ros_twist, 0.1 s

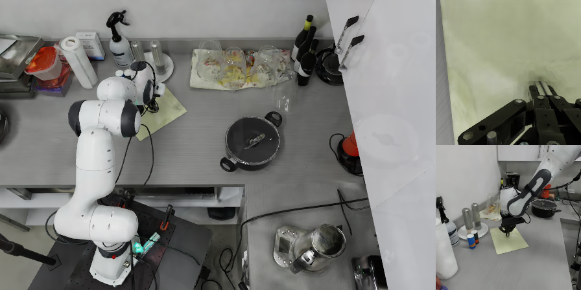R 637 181 15, -1 -1 -100, 49 87 -1, 0. Camera -122 -452 1474, 42 16 -89, 35 -94 0

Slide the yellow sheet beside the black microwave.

twist: {linear: {x: -0.116, y: 0.092, z: 0.005}, angular: {x: 0.00, y: 0.00, z: 0.00}}
gripper: {position: 0.000}
